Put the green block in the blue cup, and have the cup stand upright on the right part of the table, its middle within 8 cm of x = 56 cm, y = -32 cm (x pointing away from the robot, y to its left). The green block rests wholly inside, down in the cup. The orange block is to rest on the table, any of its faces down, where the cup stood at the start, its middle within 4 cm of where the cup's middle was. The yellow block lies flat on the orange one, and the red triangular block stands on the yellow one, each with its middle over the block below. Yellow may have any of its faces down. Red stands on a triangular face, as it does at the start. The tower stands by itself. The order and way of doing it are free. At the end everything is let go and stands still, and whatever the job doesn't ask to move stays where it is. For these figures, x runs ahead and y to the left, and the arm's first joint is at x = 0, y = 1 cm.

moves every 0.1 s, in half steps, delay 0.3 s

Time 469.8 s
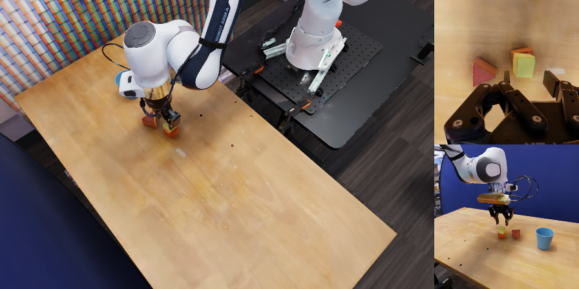C563 R456693372500600500572500431054e532552420

R508492506
R504492504
R503494503
hold
hold
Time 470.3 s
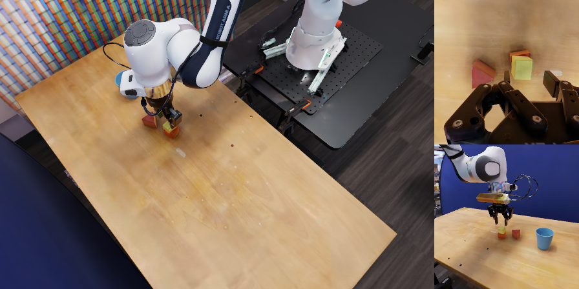C563 R458692373501600500573499431054e533551420

hold
R497504500
R497502500
R496502499
R496502499
R497502497
R497502497
R497502497
R480492506501502501512
R465482513501504501512
R439482524501506501510
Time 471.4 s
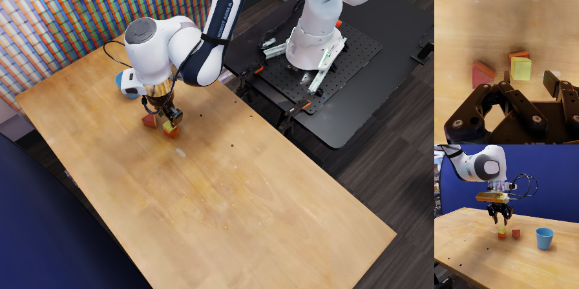C563 R458692373501600500573499431054e534550421

R425484532500508500500
R426490531500508500500
R434512524501508499500
R445528516501508499500
R455538508501506499500
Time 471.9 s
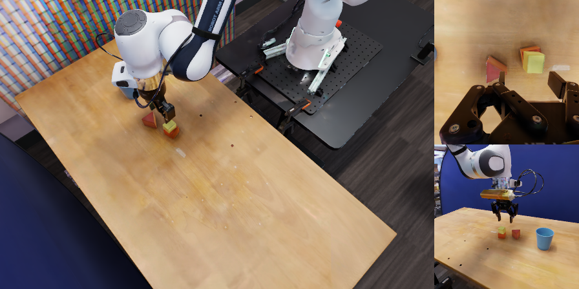C563 R450688378500600500570500429066e532551422

R462538504
R470530501
R476526499
R480524497
R483526497
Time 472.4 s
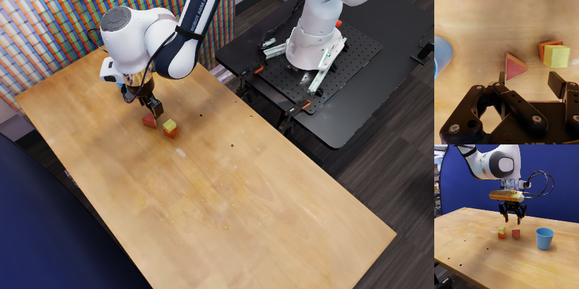C563 R443691381500600500567500426066e528554422

R483528497
R483530497
R483528497
R483522497
R483516497
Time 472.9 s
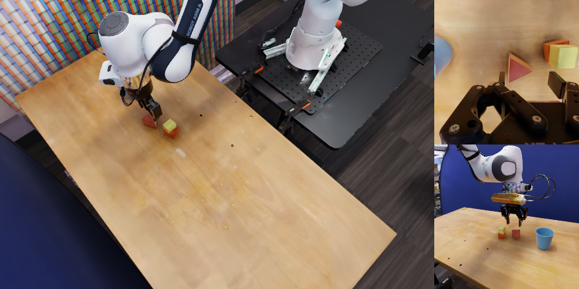C563 R442694382501600501567500426066e526556421

R483512494
R483510494
R487510496
R492508497
R496506499
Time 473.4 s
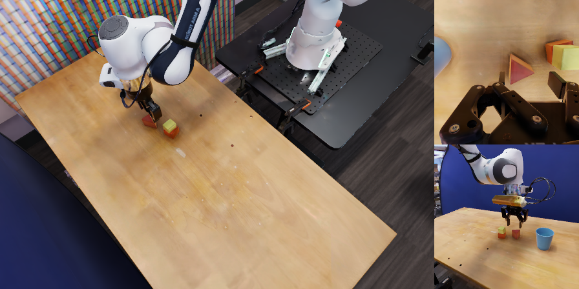C563 R441696381501600501567500426066e525558421

hold
hold
hold
R503496500
R503496500
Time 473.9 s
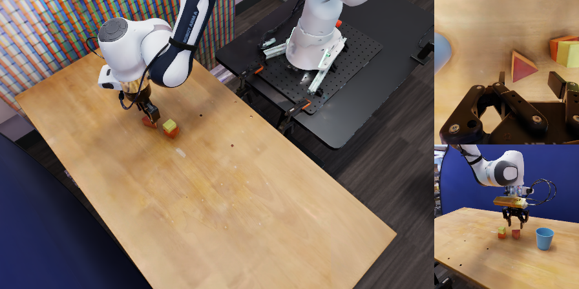C563 R440698381500600500567500426066e523559420

R503498500
R503498500
R503496500
R503498500
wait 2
R501498501
R500498503500486500523
R499498504500470500523
R497500503500458500520
R496502504500452500510
R494502506500448500500
R494504506500446500500
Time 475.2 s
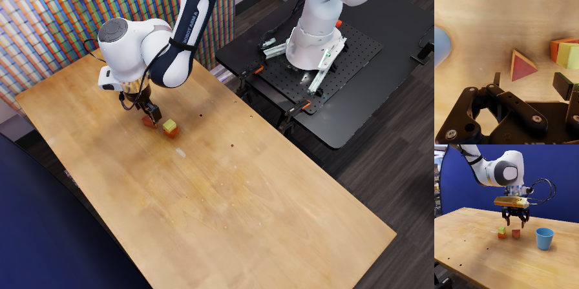C563 R440698381500600500575500434087e523559420

R493506507500444500500
R492508506500444500500
R492510506500444500500
R493512504501444499500
R493514504503444500500
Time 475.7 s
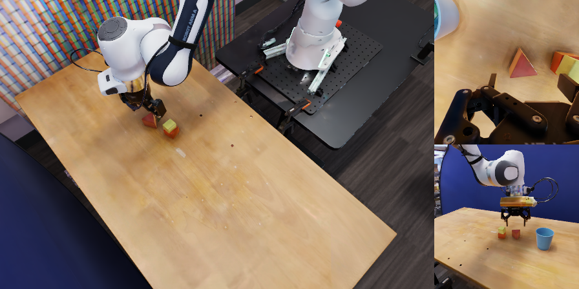C563 R440697381500600499592500462088e523559422

R492514503503444500500
R490514501500444500500
R490514501500444500500
R490522501500452500500
R487532501500462500500
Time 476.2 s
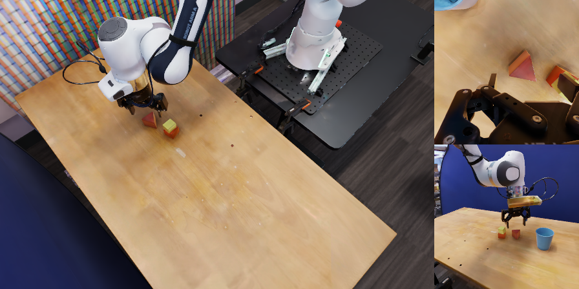C563 R440698382500600500600500495088e521560424

R489546500500476500500
R489556497500486500500
R487550496500492503500
R486536494500494503500
R484520496
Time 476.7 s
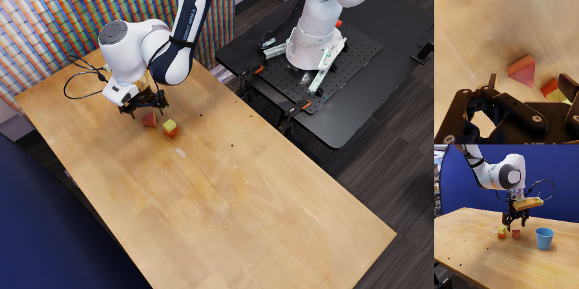C563 R440703383501600500599499517088e519562425

R484510496
R486504497
R489504497500498503460
R492506497499498501460
R494506497499500501460
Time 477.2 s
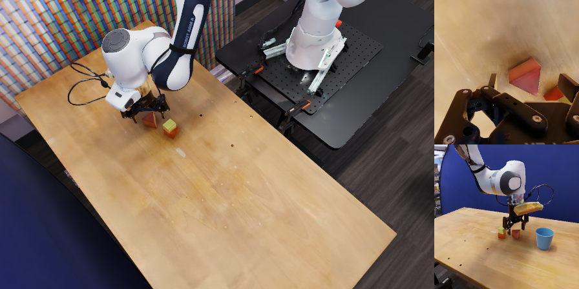C563 R439706382501600500598499519088e517564425

R496506499500502500460
R499504499500502500460
R501500499500502500460
R501498499500502500460
R503498500500502500460
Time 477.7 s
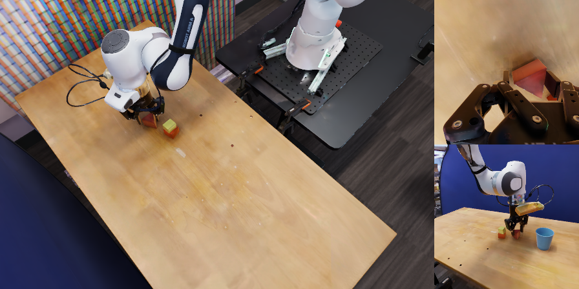C563 R438707382500600500598500520046e516565426

R501498501500502500460
R501498501500500500460
hold
hold
hold
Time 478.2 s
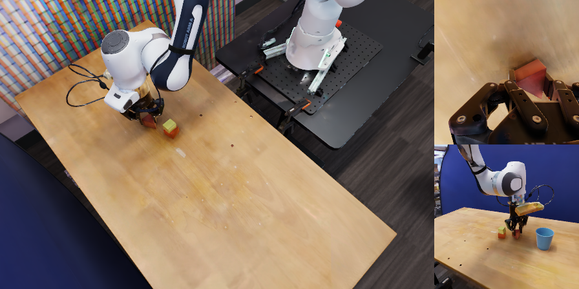C563 R438707382500600500598500519041e516565426

hold
R501470501
R501442501
R501444501
R507452504
R513470507
R518484507
R520492508
R520492508
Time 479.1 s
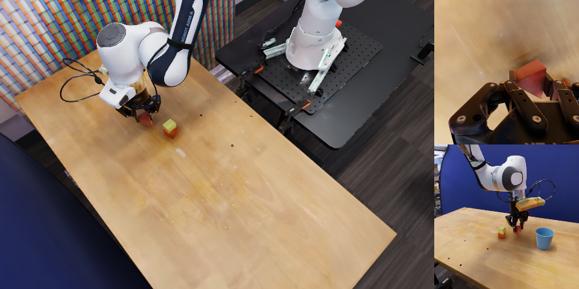C563 R436701381498600499598502519041e517563427

R516490507
R511490503
R506492500
R504496499
hold
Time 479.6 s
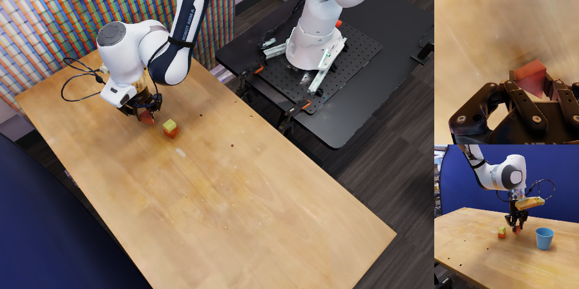C563 R438701382500600500598500519041e518562427

hold
hold
R496502499
R496502499
R496502499
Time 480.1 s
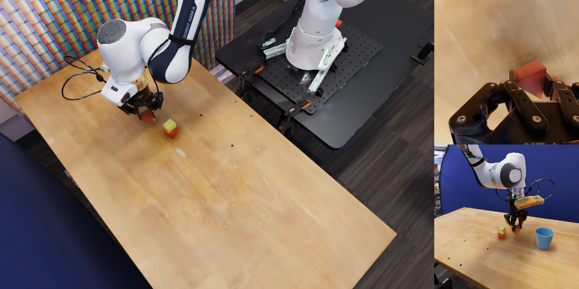C563 R439700382500600500598500520041e519561427

R496502499
R496502499
R496502499
R507484493
R517466489
R544442476
R568422469
R582422466
R583430473
R575446479504504501490
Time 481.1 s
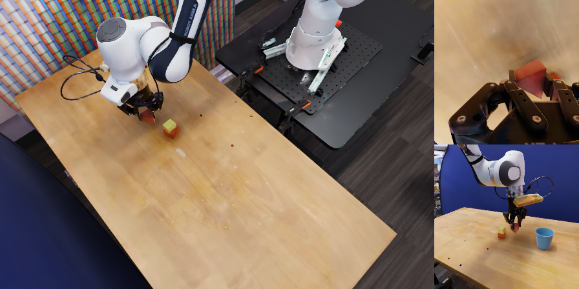C563 R441695379500600499598500521041e522558427

R558466490503506500490
R544490496503506500490
R533508499503506500490
R527518499503506500490
R520520494501506501490
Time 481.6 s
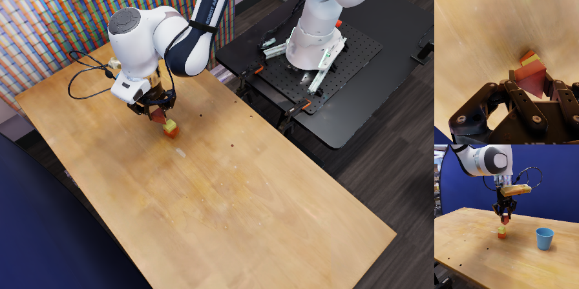C563 R452686374500600499598500522041e530551427

R514516492501506504490
R506516492501506504490
R501520493501506504490
R497524494501504504490
R494524494500504506490
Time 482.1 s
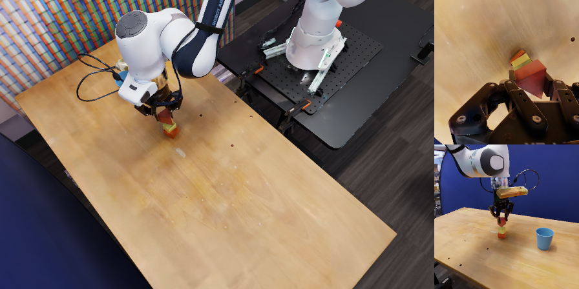C563 R456689374502600500598498521041e531550427

R493522496500504506490
R493518496501504504490
R493512496501504504490
R492510497503504506490
R490508496503504506490
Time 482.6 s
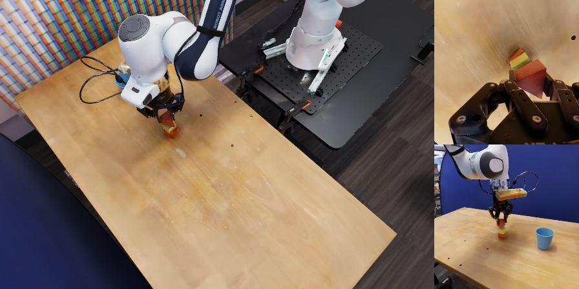C563 R457691374503600499598497521041e530551426

R490508496503504506490
R492508497
R493506499
R494504500
R496502501
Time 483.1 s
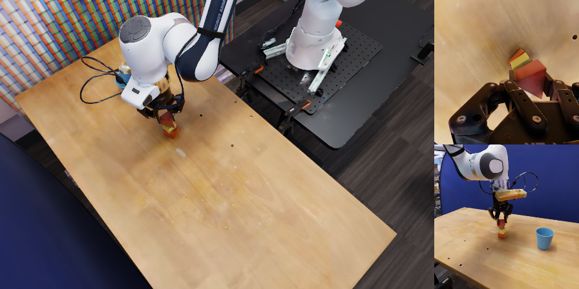C563 R456691373501600500598499519041e530551426

hold
hold
hold
hold
hold
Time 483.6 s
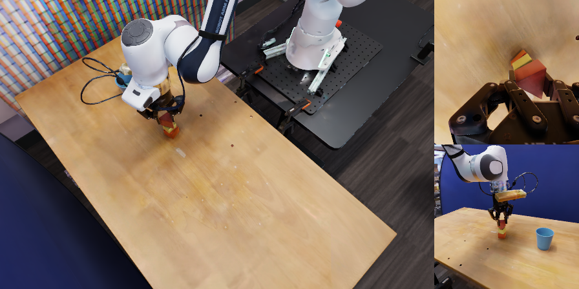C563 R456692373500600501598500519041e530552425

R500500497499500499526
R501500499499500499526
R501500499499500499526
R501500499499500499519
R501500499499500499510
hold
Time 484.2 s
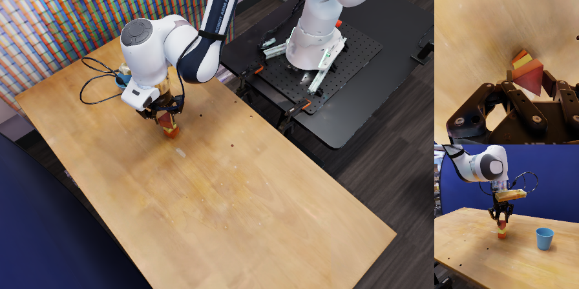C563 R456692373500600500598500519057e530552425

hold
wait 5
R501480499
R503462500
R501432501
R506406506
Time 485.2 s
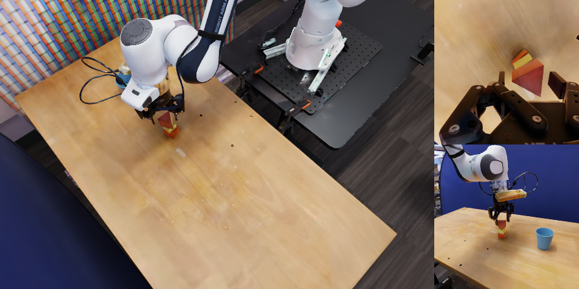C563 R455692373500600500598500518067e530551426

R508394508
R511392511
R514422511
R514452511
R514478511
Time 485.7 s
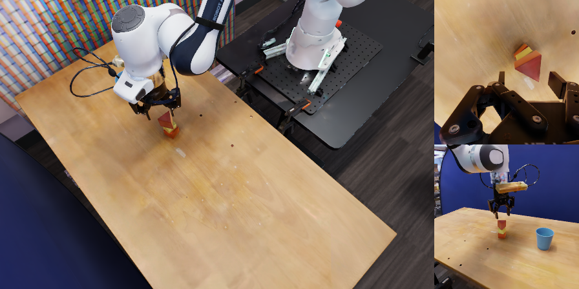C563 R454680372500600499598500518067e534548427

R514492511
R514496511
R513496513
R511494511
R508494508
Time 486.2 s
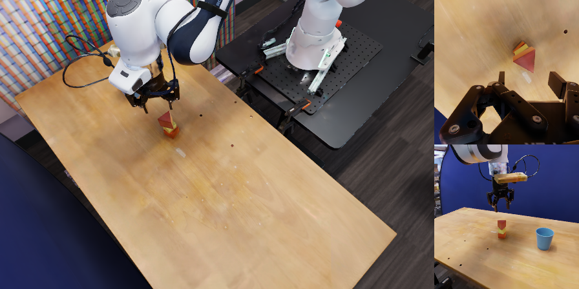C563 R454674372500600499598500519067e538545428

R507492507
R504494504
R503496503
hold
hold
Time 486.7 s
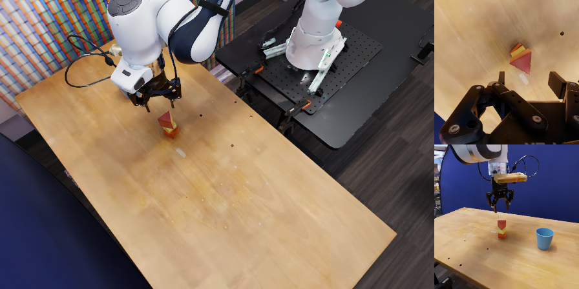C563 R456674373501600500598499519067e539545429

hold
hold
hold
hold
hold
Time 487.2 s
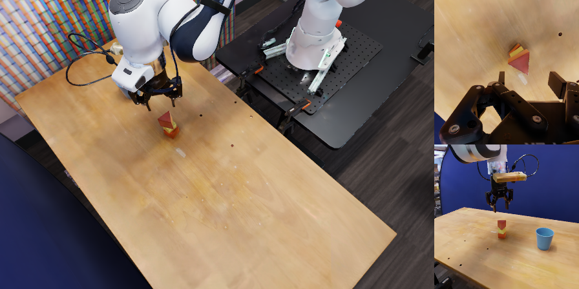C563 R456673373501600500598499519067e540544429

hold
hold
hold
hold
hold
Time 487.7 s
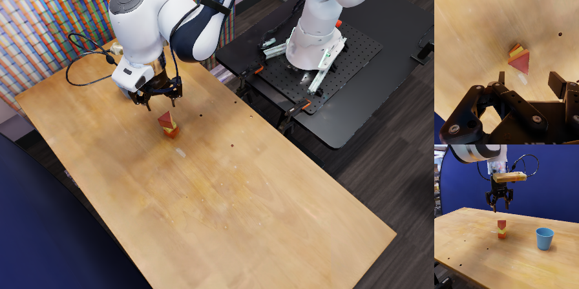C563 R456673373501600500598499519067e540544429

hold
hold
R497502497
R497502497
R497502497
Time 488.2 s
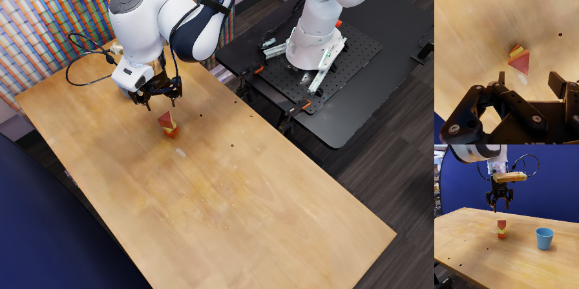C563 R456674373501600500598499519067e540544429

R497502497
R497502497
done
